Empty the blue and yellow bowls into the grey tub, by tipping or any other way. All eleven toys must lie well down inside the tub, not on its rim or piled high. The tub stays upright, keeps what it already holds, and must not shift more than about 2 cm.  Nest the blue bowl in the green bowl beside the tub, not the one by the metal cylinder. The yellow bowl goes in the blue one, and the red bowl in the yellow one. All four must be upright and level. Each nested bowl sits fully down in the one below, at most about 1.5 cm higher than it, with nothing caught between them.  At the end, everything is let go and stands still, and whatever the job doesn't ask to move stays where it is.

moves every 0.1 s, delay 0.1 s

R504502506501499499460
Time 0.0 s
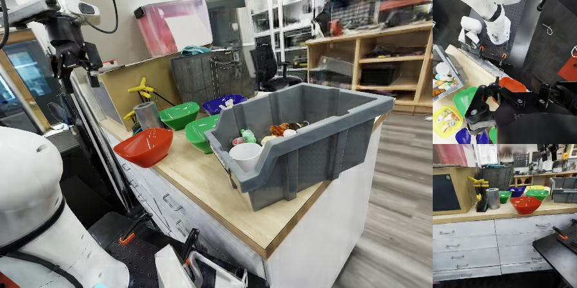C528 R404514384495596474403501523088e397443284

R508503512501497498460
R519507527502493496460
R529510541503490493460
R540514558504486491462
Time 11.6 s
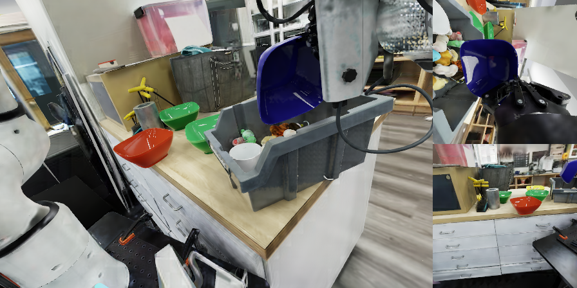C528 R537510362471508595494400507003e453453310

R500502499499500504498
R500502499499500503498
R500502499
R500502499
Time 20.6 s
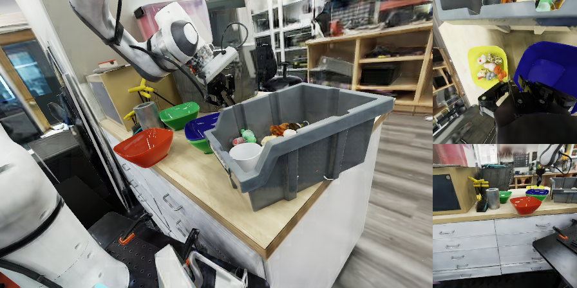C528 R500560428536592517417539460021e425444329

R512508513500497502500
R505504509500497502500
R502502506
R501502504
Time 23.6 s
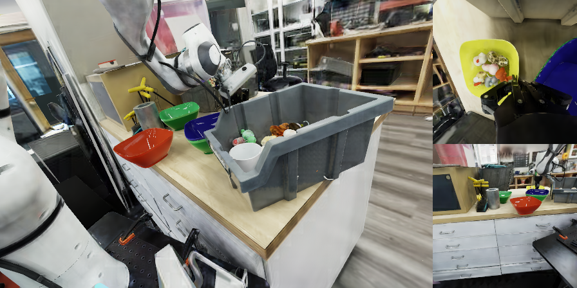C528 R510574434534593517418538456003e435452342

hold
hold
R500496499
R499492499
R495478498
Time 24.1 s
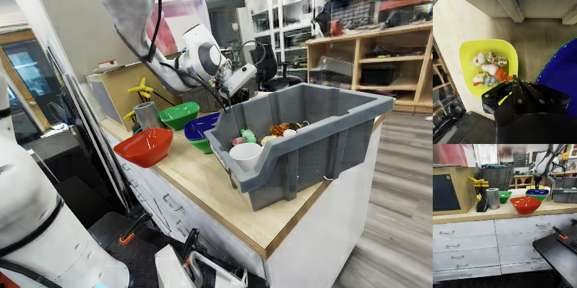C528 R510574434534592518418538457003e435452342

R491464497
R484443495
R478426491
R474420488
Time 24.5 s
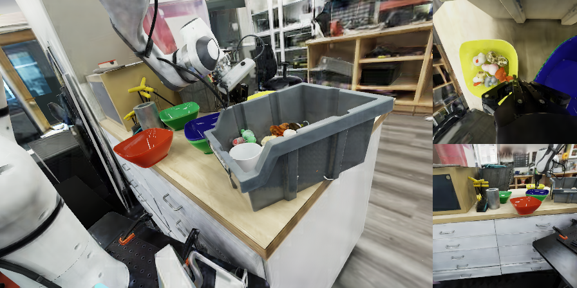C528 R510568435535592519418539458003e433450340

R473422485
R475439485
R478457485498498502498
R482476487498498502498
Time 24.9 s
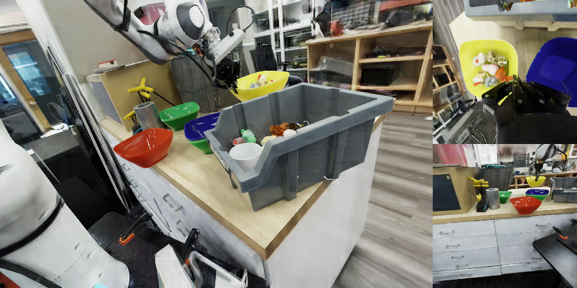C528 R506546434536591519418541459003e426444330

R484489489498498503498
R486496490498498503498
R487497491498498503498
R487495492498498503498
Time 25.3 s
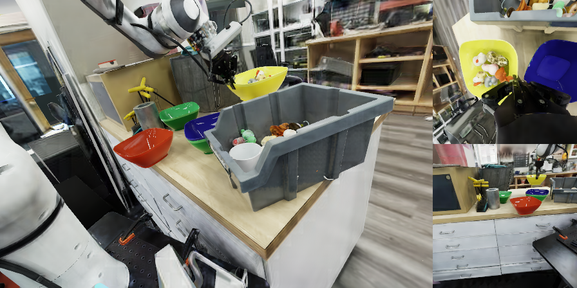C528 R505544433536591518418541459003e424443328

R488494493499498503498
R489493494499498502498
R492494495
R495496496
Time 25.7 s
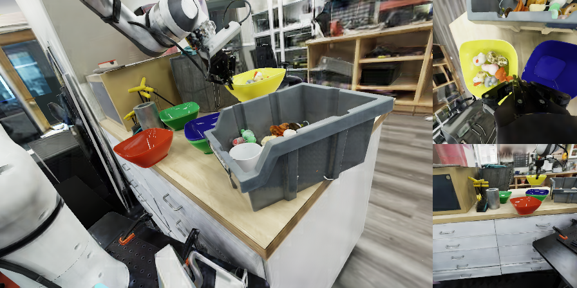C528 R503544432534592518418538458003e423443327

R498499498
hold
R501502501
R501502502
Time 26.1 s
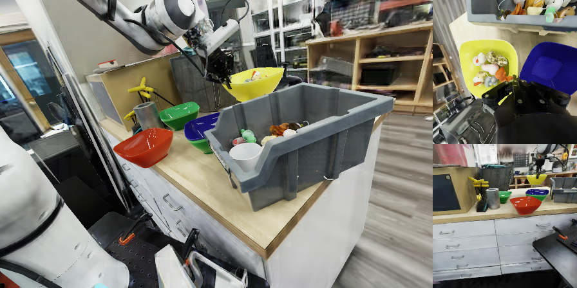C528 R501543431534592518418538457003e422442326

R502501502
R502501502
R502501502
R502501502
R502501502
R502501502
R499498501501504501498
R495494500501507502498
R488485498501516505498
R480476495501524507498
R474464493501533510498
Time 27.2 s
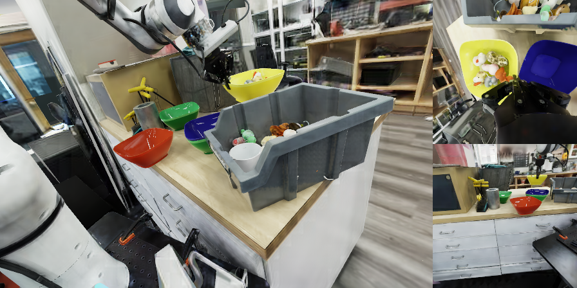C528 R499542431532594515412535466003e421442325

R470456491502539511498
R472451490502543512498
R476450489502545513498
R481452488501545513498
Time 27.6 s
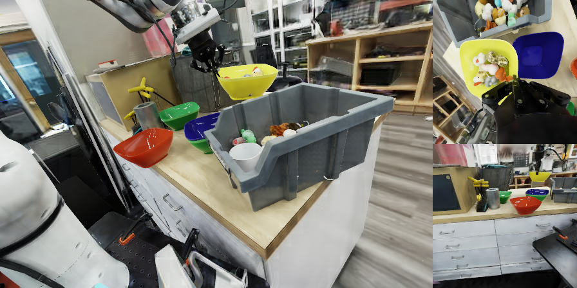C528 R491529428523597506403523504003e418441323

R486454488501546513498
R494456488501545514498
R501457486502544515498
R516459481507540518498
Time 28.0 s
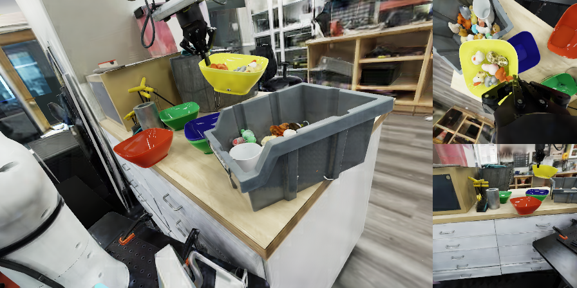C528 R486516425509600501411508546003e418441322

R529462477511536520498
R545466470517530524498
R555469463521526526498
R558474456525519528498
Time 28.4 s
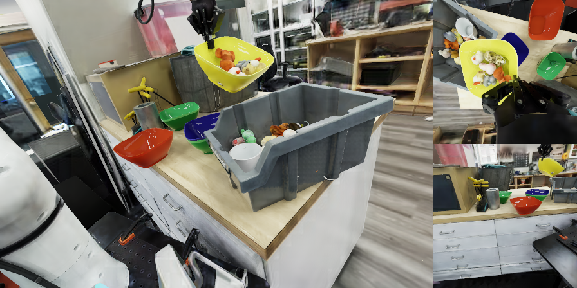C528 R494506420491599514429484569003e421441320

R557479452528514528498
R553487450530508528498
R550495449532505527498
R548503449533502527498
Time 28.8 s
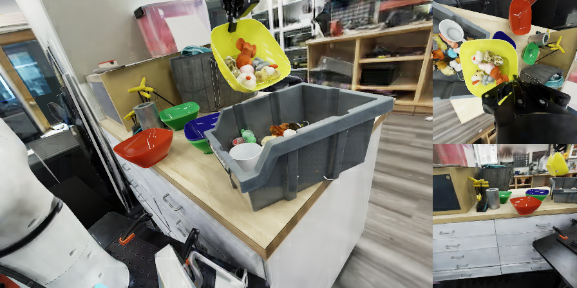C528 R510499404468583546450444566003e427442316

R547508448533500526498
R547513449534499526498
R547516449534499526498
R544519454531499525498
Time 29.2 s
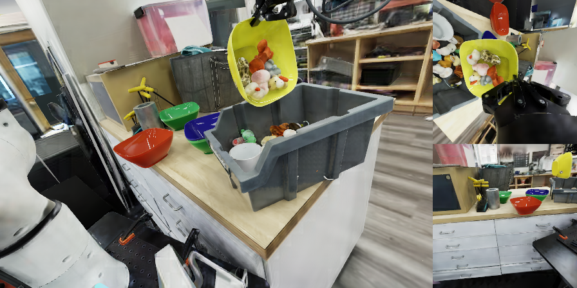C528 R522499387451549572470413539003e441447316

R541521457528498523498
R532519468521497518498
R524515477515497514498
R514508488508497508498
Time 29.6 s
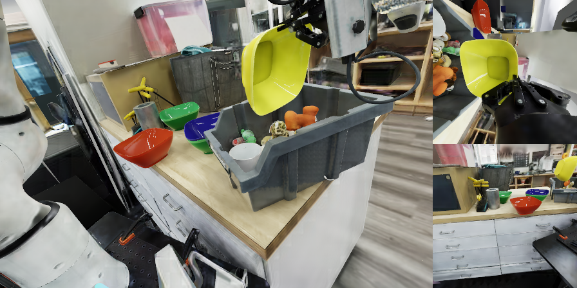C528 R534506374445512583491401509003e460458316

R507501495503497505498
R502497497500497503498
R500496497499498503498
R500497496499498503498
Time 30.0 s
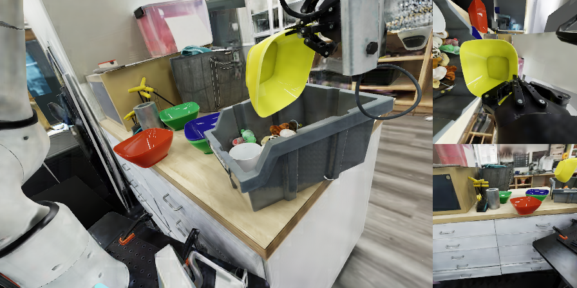C528 R535506373444509582492400505003e465463315

R500500495499499504498
R500501495499499504498
R501502496499499504498
R501502498
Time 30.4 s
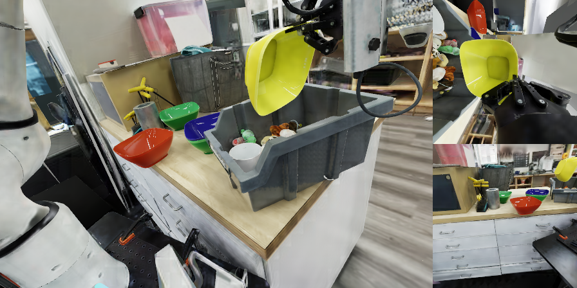C528 R535506372443507582495400505003e466463315

hold
hold
hold
hold
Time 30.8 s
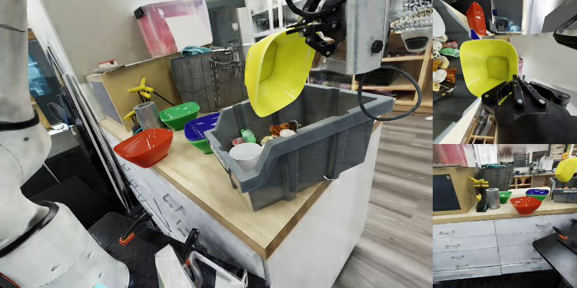C528 R536506372442507581496400505003e466464315

hold
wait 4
R495497505497501497498
R491495510494501495498
R481488524486501489498
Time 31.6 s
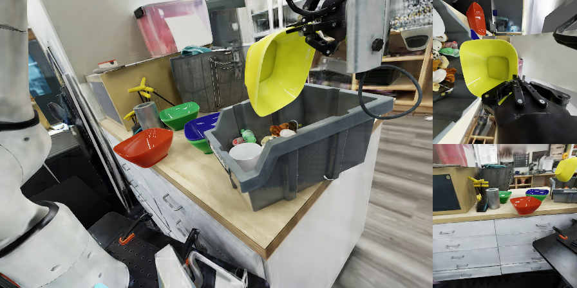C528 R535505373442507581495400506003e465462315

R472483537477501484498
R460477552469501477498
R450472560465501473498
R443474561464500470498
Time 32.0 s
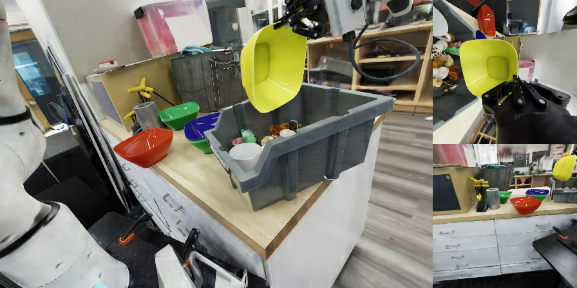C528 R528501386444538573478407531003e453454318

R440478558465499469498
R438488553466496469498
R439497549467494469498
R439508545469490468498
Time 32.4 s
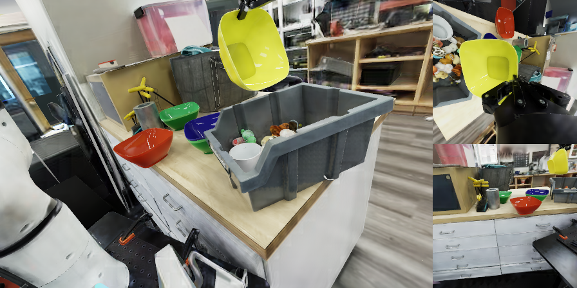C528 R510493405457576548451436559003e433444320

R439514542471487467498
R438523537474483466498
R436528532476480466498
R443536523481475467498
